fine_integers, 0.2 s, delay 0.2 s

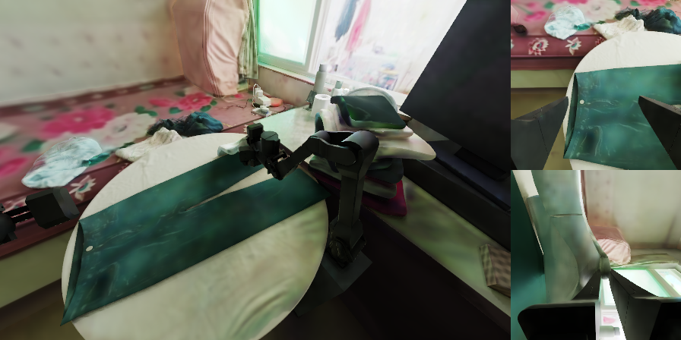R 512 -272 170, 100 -7 -4, 4 0 100, 7. L 356 307 271, 75 0 -66, 1 -100 0, 86. Camera -19 23 561, 61 -38 -69, -53 -85 0
51221,-27190,16982,12733,11869,11334,734,35597,30747,27133,-28637,-85,-12909,8600

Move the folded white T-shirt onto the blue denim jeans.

50108,-26900,11379,14853,14248,9588,0,35598,30747,27133,-28629,-86,-12923,8600
